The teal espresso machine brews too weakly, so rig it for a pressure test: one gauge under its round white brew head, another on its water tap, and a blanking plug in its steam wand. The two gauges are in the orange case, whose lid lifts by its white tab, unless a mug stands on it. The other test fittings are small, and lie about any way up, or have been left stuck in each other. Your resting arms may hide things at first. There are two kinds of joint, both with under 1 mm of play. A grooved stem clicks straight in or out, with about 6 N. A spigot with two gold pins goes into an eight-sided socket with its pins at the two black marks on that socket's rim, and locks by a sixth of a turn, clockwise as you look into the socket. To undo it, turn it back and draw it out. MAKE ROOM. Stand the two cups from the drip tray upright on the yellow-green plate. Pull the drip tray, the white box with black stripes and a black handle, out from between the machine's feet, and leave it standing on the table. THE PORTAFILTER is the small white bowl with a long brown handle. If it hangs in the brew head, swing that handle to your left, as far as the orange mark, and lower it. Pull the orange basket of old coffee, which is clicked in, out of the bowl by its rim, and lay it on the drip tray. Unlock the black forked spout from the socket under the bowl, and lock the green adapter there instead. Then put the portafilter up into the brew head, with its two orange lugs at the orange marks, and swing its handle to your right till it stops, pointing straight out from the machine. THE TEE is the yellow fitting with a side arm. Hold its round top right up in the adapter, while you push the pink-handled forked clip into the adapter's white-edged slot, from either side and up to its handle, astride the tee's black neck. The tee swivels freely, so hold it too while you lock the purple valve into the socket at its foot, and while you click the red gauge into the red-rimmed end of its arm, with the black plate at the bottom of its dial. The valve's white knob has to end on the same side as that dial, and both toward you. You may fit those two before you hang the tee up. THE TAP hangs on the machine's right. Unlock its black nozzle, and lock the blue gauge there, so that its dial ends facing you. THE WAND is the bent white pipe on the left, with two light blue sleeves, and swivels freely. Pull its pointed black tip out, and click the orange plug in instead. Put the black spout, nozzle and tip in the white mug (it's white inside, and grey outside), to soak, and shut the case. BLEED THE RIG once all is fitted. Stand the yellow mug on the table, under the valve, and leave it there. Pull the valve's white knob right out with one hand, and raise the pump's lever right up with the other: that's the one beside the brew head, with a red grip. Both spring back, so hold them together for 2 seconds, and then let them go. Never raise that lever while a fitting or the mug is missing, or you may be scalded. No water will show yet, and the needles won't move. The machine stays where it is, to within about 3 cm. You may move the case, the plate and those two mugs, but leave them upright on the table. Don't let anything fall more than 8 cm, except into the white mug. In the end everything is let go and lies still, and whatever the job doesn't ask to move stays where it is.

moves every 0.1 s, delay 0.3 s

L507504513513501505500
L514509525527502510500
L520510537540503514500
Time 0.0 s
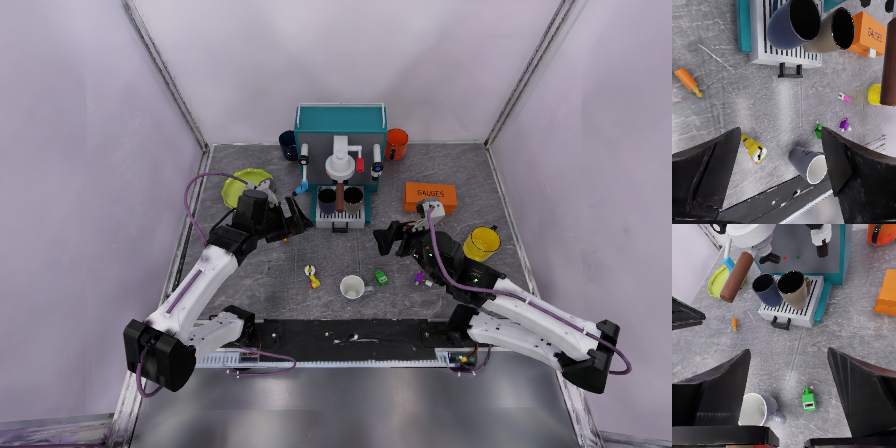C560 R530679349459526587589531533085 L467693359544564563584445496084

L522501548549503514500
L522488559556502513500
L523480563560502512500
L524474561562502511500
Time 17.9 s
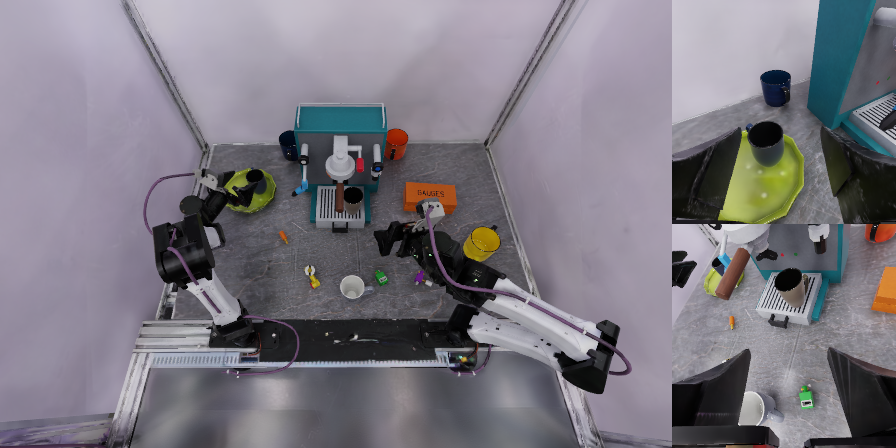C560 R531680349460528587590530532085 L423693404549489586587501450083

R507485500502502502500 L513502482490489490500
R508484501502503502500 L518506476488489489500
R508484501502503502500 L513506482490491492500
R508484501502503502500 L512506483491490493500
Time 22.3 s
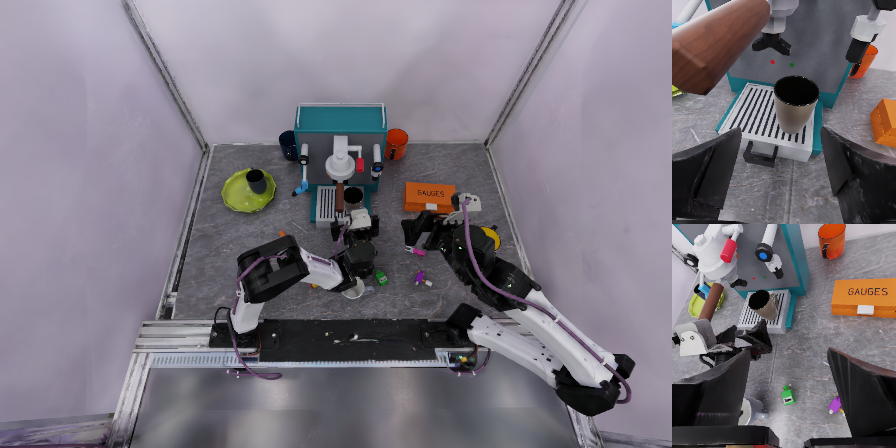C560 R547669349474526593594530518085 L505702374485500599599495515083

R502490499 L508519514499503507500
R501495499 L508518514499503506500
R501499500 L508517513499503506500
L507516511498503506500
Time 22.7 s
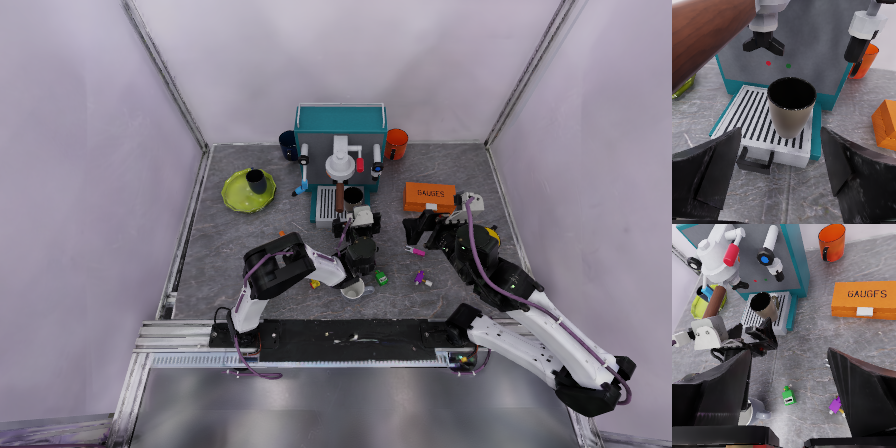C560 R548667349474525593593531518085 L507703377485499599599497515083

L506515508498503506500
L505514507498503505500
L504515506498503506500
L504515506498503506500
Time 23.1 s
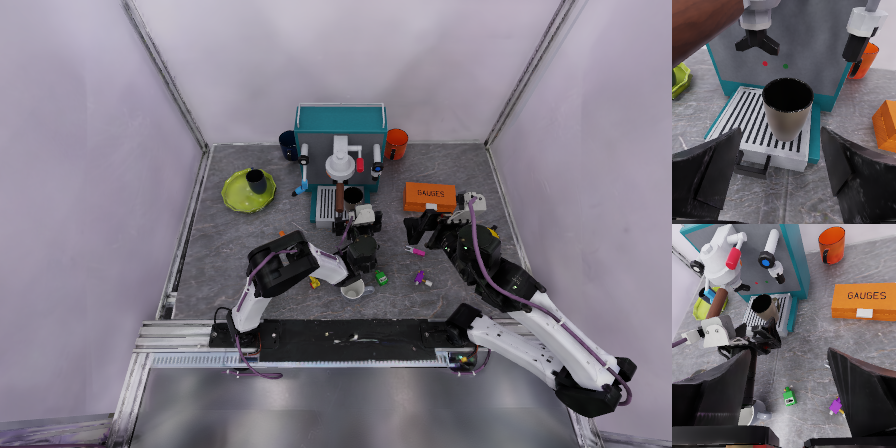C560 R548666349474524593593532518085 L508704379485499599599497515083

L504515506498503506500
L503514506498502505500
L502511504499501504500
L502505502499501503500
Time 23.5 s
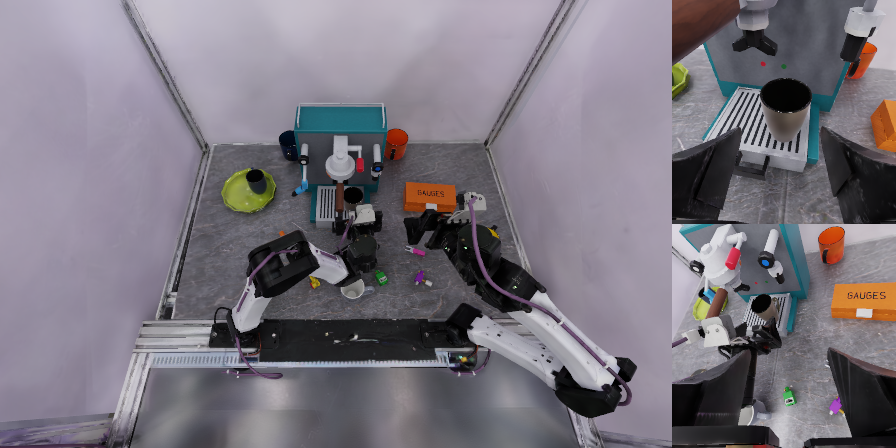C560 R548666349474524593593532518085 L508704380486499599599498514083

hold
hold
hold
hold
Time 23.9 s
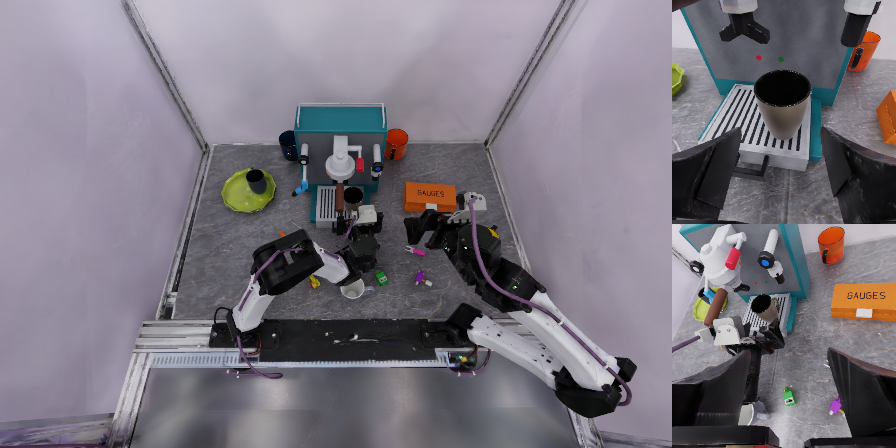C560 R548666349474524593593532518085 L509708381488500599599502512083

hold
L499498499
L499498499
L499498499
L499498499
L499498499
L499498499
L499498499
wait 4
L497498512
L496498523500500498500
L495498527
L498498528
L502501523
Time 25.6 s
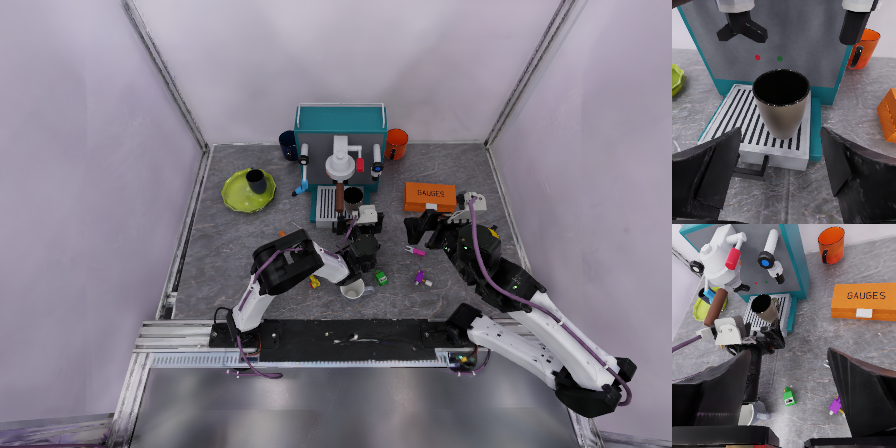C560 R548666349474524593593532518085 L508708382488500599599503512083

L505503520500503498500
L505505515499503499500
L505507514
L504510513
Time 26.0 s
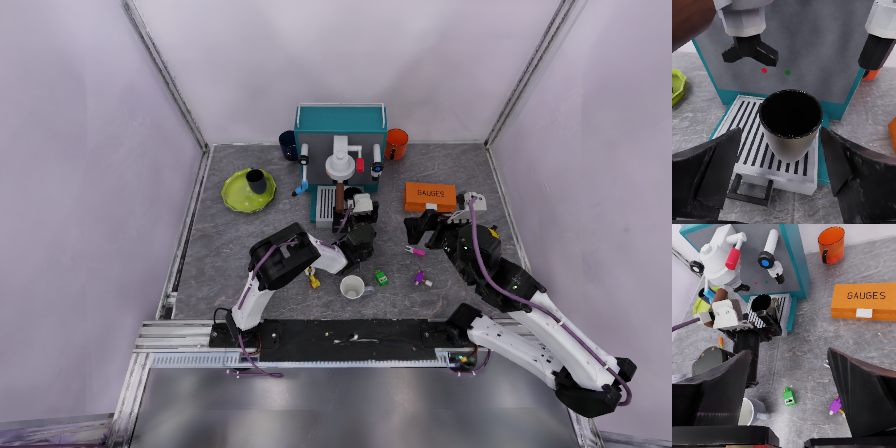C560 R548666349474524593593532518085 L506706389485500599599501515083

L504510513
L503510514
L503511514
L504512513
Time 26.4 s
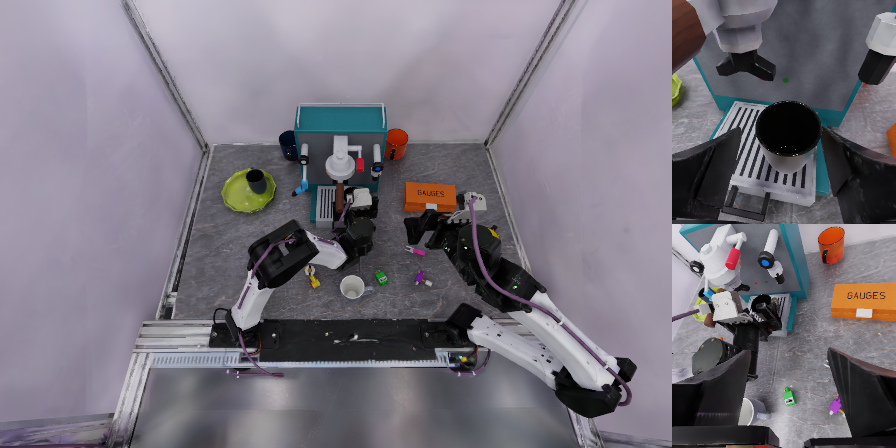C560 R548666349474524593593532518085 L506705393485500599599500515083

L504513510
L504513508
L505512506
L505512505
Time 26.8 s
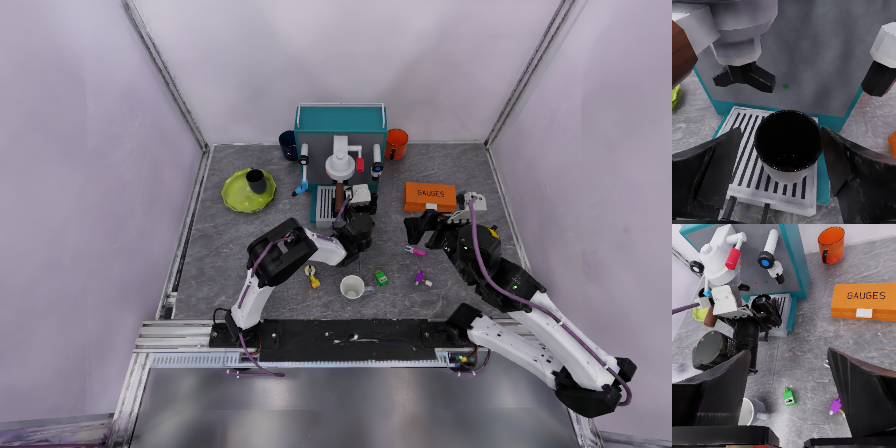C560 R548666349474524593593532518085 L505704395486500599599500514083

L504512505
L504512505
L503512504
L502508502
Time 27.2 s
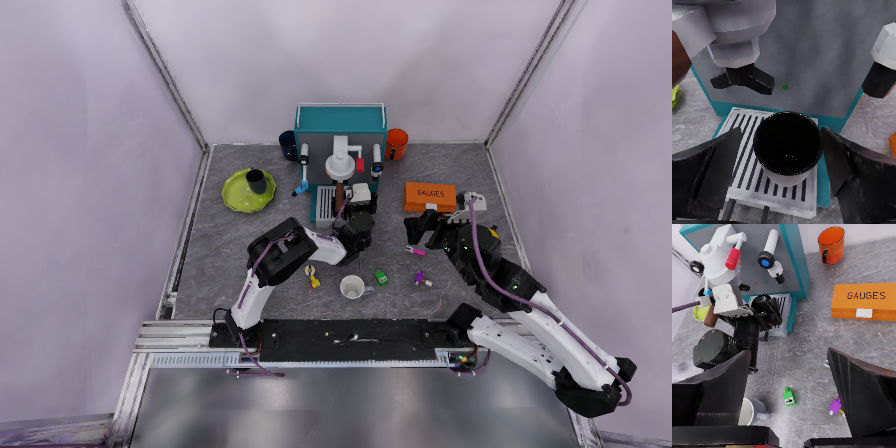C560 R548666349474524593593532518085 L505705396486500599599500514083

L502502501
L501498500
L500498500
hold
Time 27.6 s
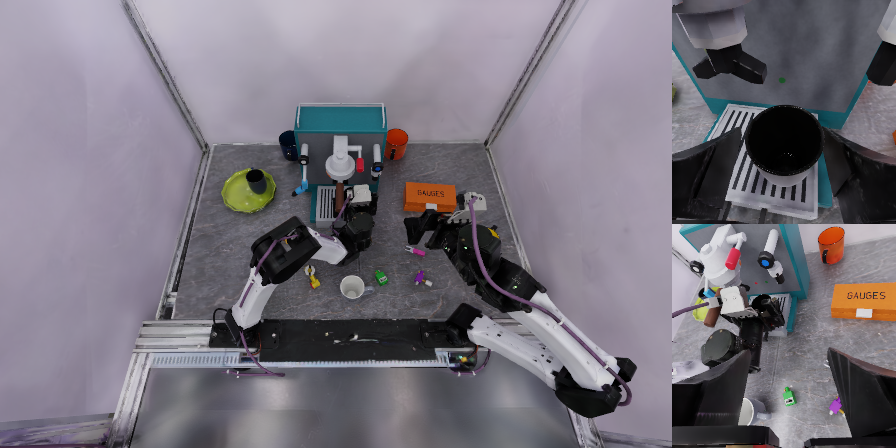C560 R548666349474524593593532518085 L506708397487501599599502513083

hold
L499499500501500500460
L499499500501500500460
L499499500501500500460
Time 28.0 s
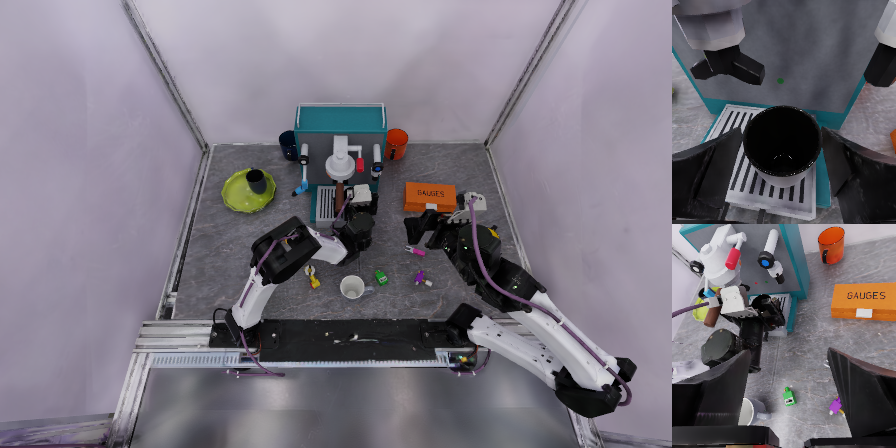C560 R548666349474524593593532518085 L506708397488501599599501512083

L499499500501499500460
L499499499500499500460
L499499499500499500460
hold
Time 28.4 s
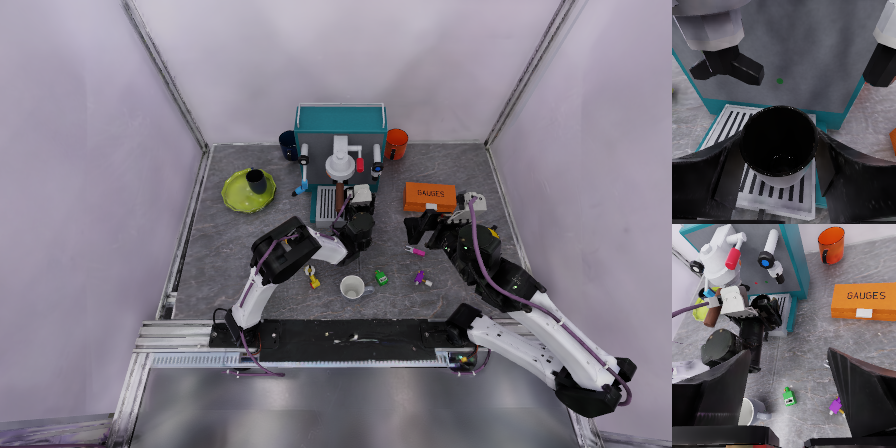C560 R548666349474524593593532518085 L507708397488501599599501512064

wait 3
L500489490
L500479480
L500479465
L499480454501498500490
L500481456
L497484456502498498490
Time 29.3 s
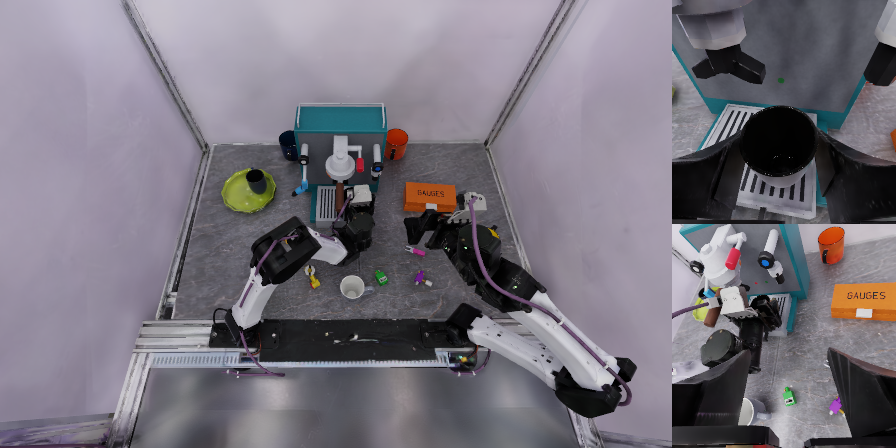C560 R548666349474524593593532518085 L506708396487501599599502513064

L492484457502497497490
L491482458502497496490
L491477455502497495490
L490476454502498495490
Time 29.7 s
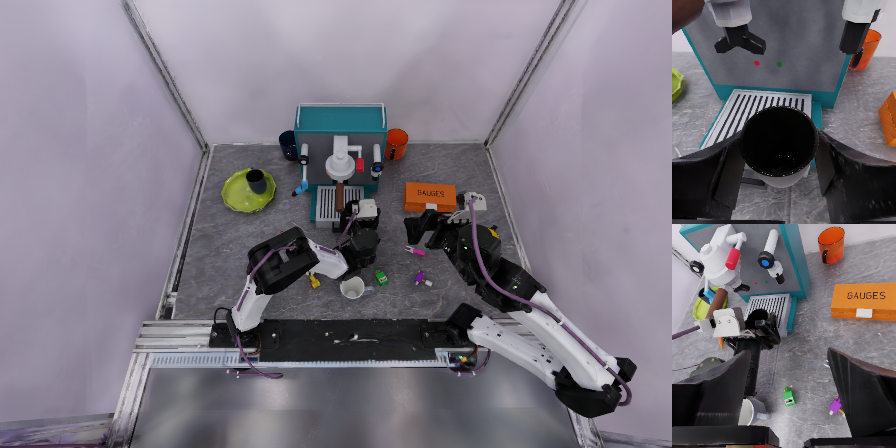C560 R548666349474524593593532518085 L508707382489501599599505511064

L486478452502498496490
L487482465502498497490
L481480469501499497490
L476478470501500498490
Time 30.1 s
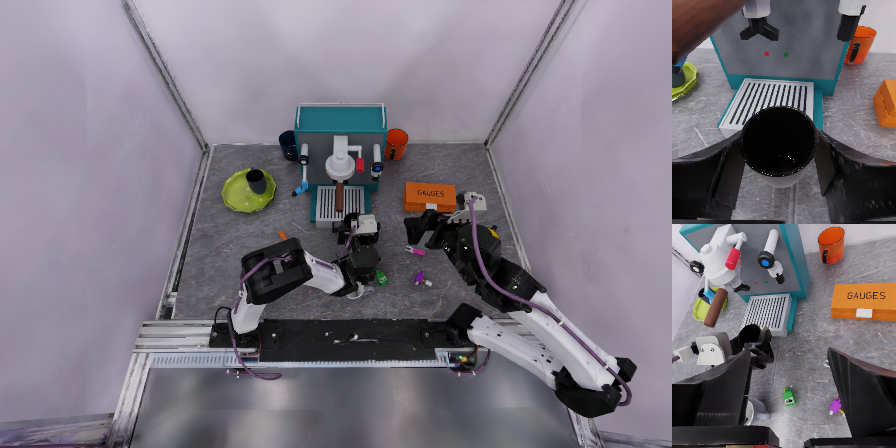C560 R548666349474524593593532518085 L507704369488501599599504512064

L470474465501502498490
L478476473501501497490
L475477480501503498490
L469478488500504499490
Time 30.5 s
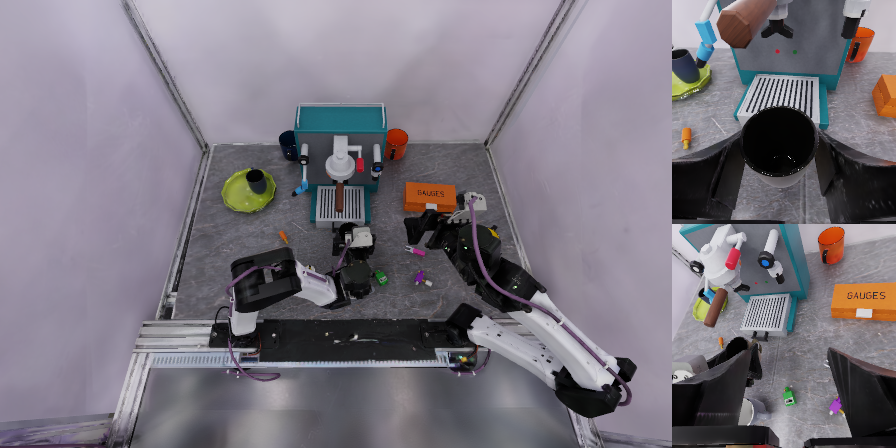C560 R548666349474524593593532518085 L502700359488500599599504512064

L459477488500507501490
L471480492500506501490
L474485498500509502490
L475494504499510506490
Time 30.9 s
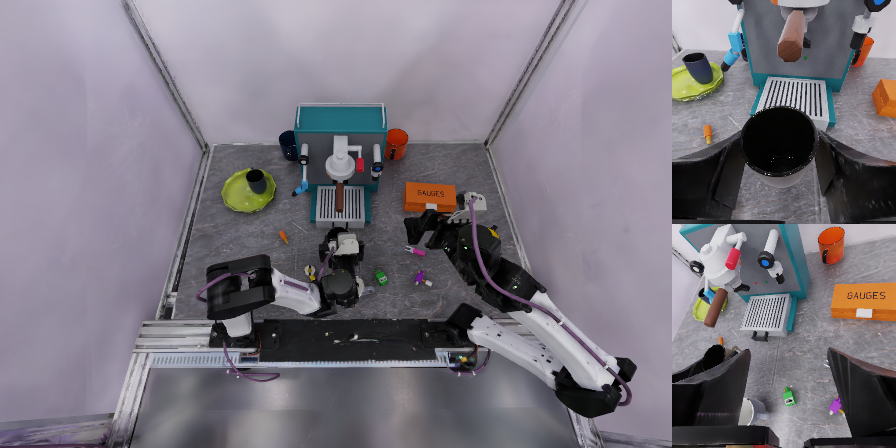C560 R548666349474524593593532518085 L493693353490499600599501510064

L467496507499512508490
L474495506499510505490
L476497507499512505490
L478503508498513507490
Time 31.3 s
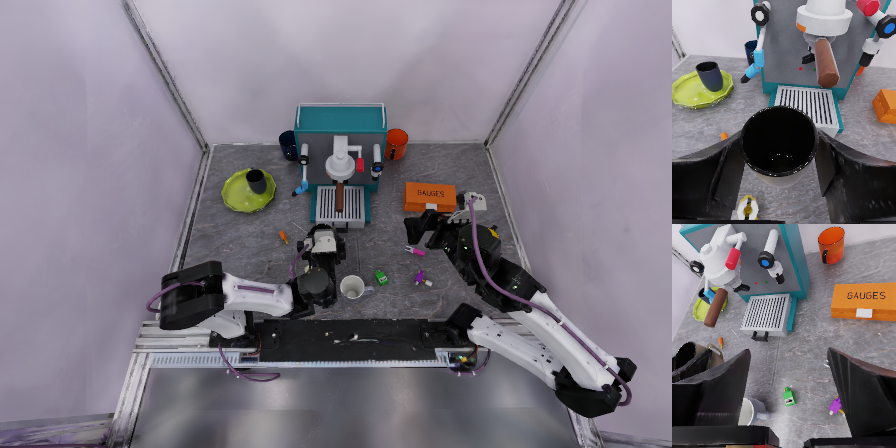C560 R548666349474524593593532518085 L481685352494498600600498506064

L469505511497514509490
L478504508498512506490
L481506508497513506490
L483513509496515508490
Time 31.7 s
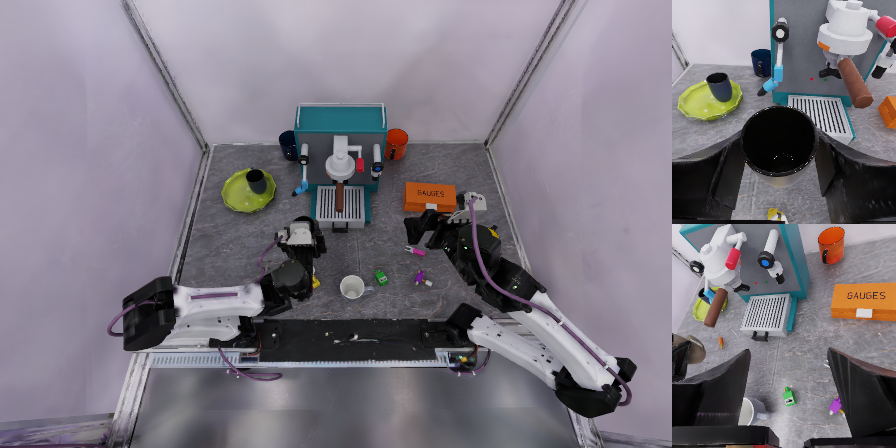C560 R548666349474524593593532518085 L471681355498497600600497501064

L476514512495515508490
L481511507496513505490
L486509506496516503490
L488513508495518504490
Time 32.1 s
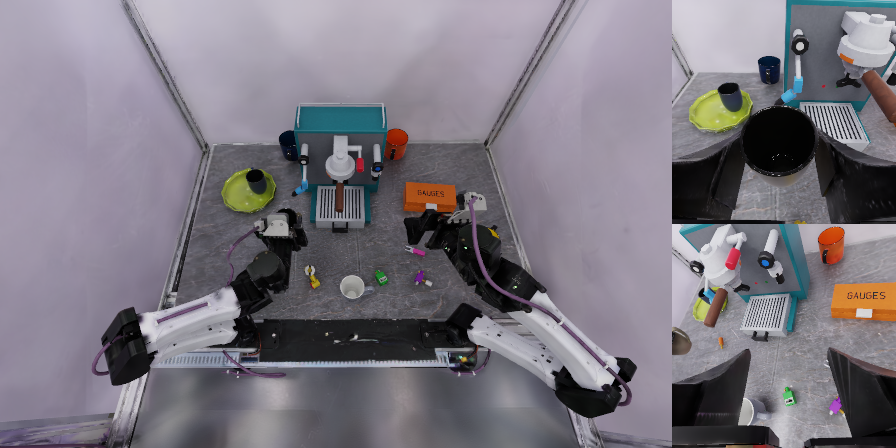C560 R548666349474524593593532518085 L459678359503497600600499497064

L480515512495518504490
L488511507496516501490
L496509506497520500490
L498510508497522499490
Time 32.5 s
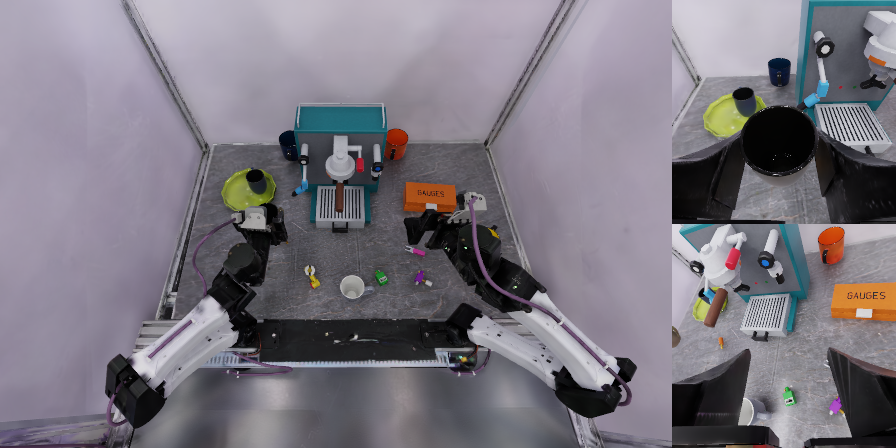C560 R548666349474524593593532518085 L446678364506498600600501494064

L485508512498520499490
L491505509500517498490
L498501510502520498490
L498494511506521498490
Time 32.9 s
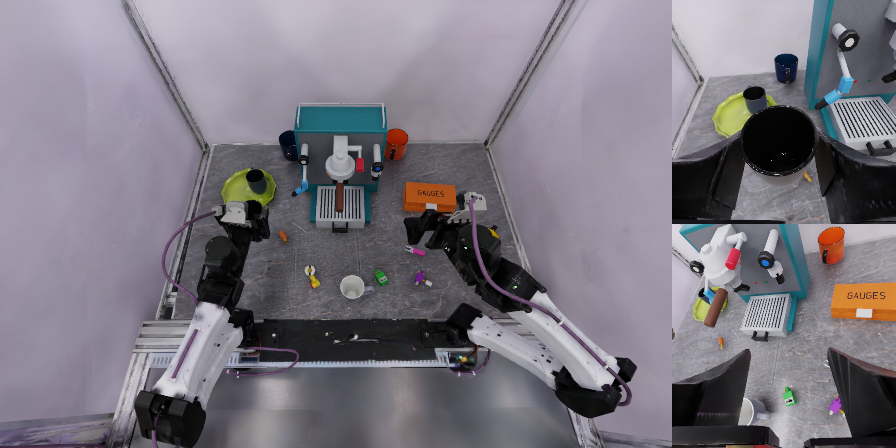C560 R548666349474524593593532518085 L435680367511501599599502489064

L485493515508519498490
L487491512508514499490
L492489513509516500490
L492486515511517502490
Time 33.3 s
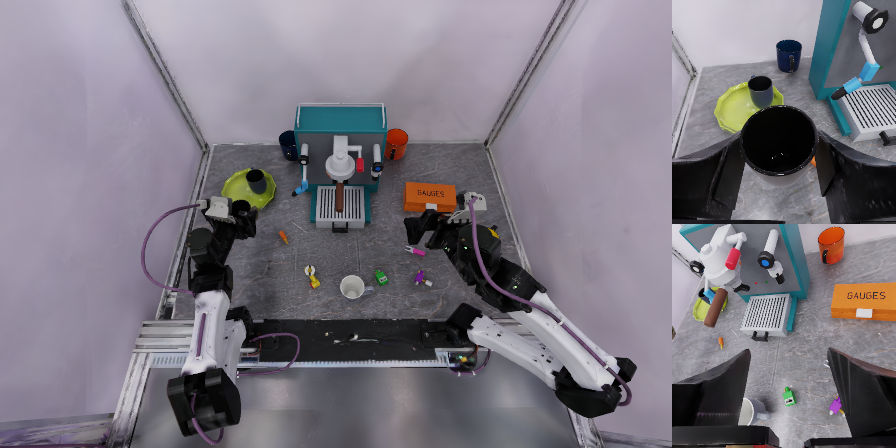C560 R548666349474524593593532518085 L426686371518507598598499482064

L483486520512516503490
L484485517510512503490
L488485520511512504490
L490482523512513505490
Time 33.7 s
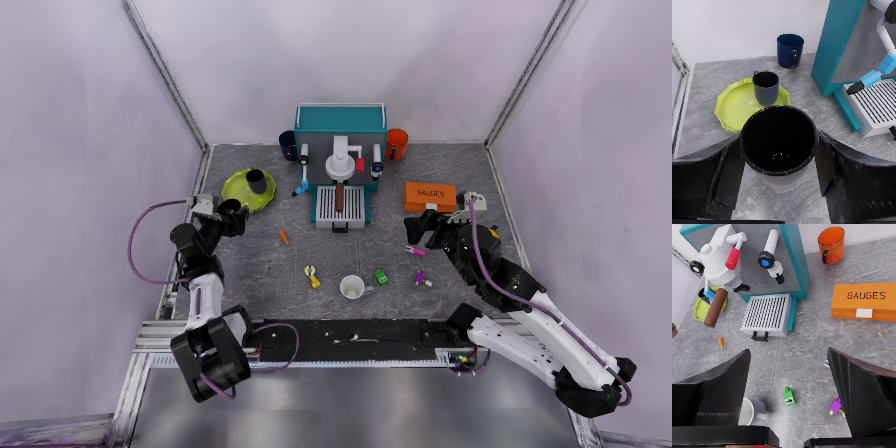C560 R548666349474524593593532518085 L418691376526508596597495474064

L483489530512512505490
L486493523509509504490
L491495523509509504490
L494493527509510504490
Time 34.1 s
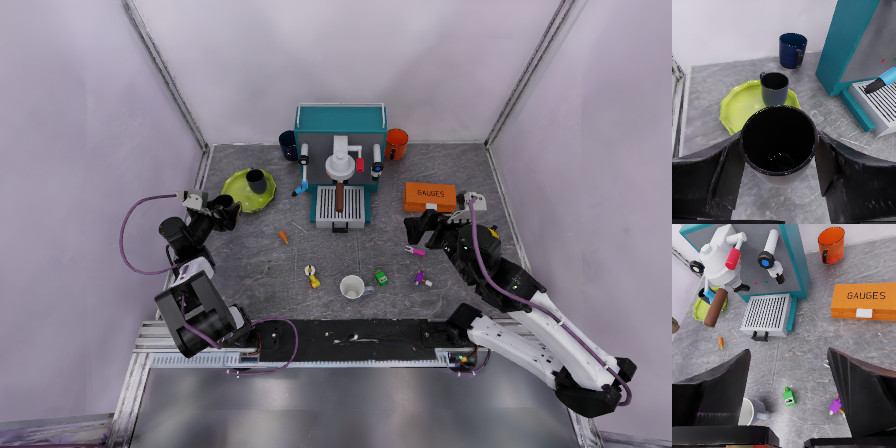C560 R548666349474524593593532518085 L412695383533506594594494467064

L490497536509510504490
L494498528506508503490
L498500528506507502490
L502498530506508502490
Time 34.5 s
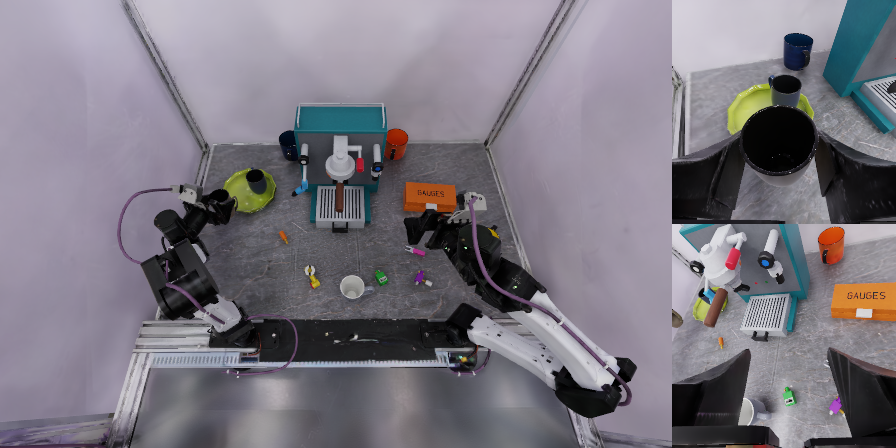C560 R548666349474524593593532518085 L406699391538504592592495462064

L501501538506508503490
L505506541504508501490
L508505539504507501490
L508499528505506502490
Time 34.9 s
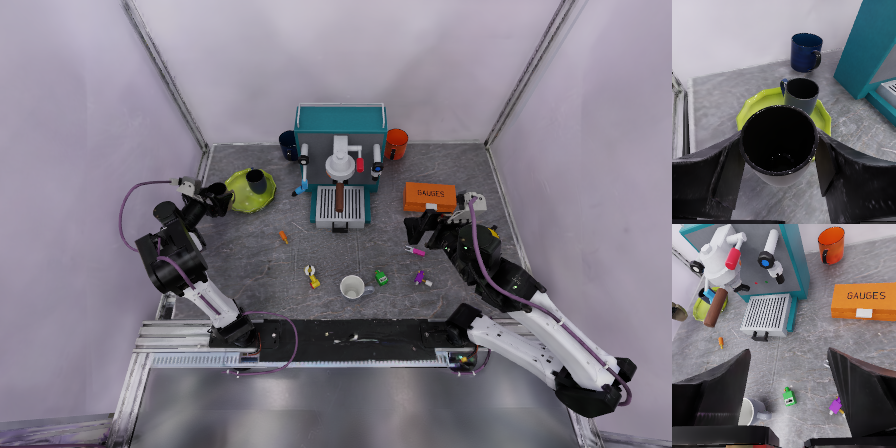C560 R548666349474524593593532518085 L402703401541503591591496459064

L507498525504505501490
L505497522504504501490
L505497524504503501490
L506498519503503501490
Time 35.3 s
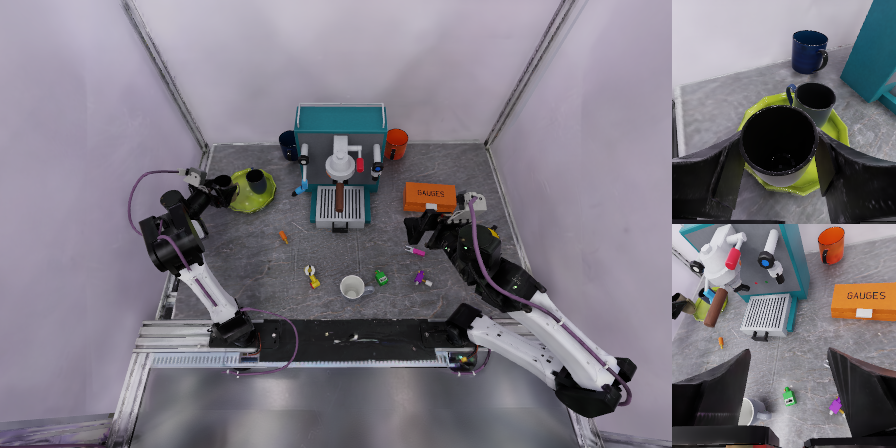C560 R548666349474524593593532518085 L403709412546503589589496454064

L506501513503502500490
L504500509503502500490
L503501508503501501490
L504500507503501501490
